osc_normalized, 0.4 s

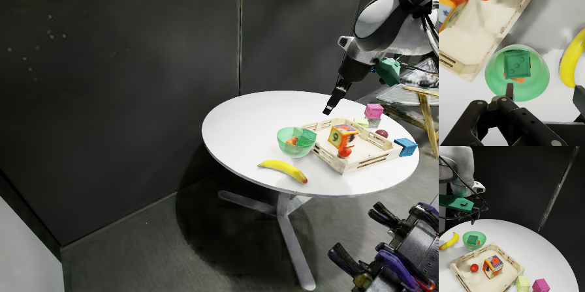R 527 -133 240, 28 4 -96, -32 95 -5, 70. Camera 198 525 542, 69 -46 -56, -57 -82 -4

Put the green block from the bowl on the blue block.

[0.125, -0.011, -0.250, -0.063, -0.020, 0.053, -0.61]
